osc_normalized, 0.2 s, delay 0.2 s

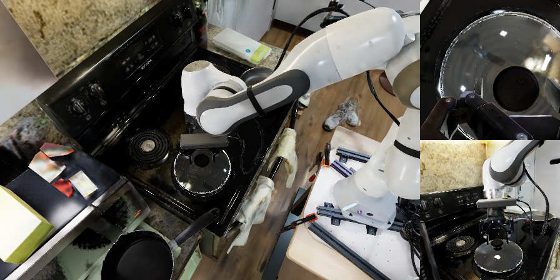R 530 238 129, -18 25 -95, 82 57 0, 75. Camera 312 557 882, 27 -46 -85, -86 -51 0

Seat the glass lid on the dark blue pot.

[0.001, 0.000, 0.007, 0.000, 0.000, 0.000, -0.67]
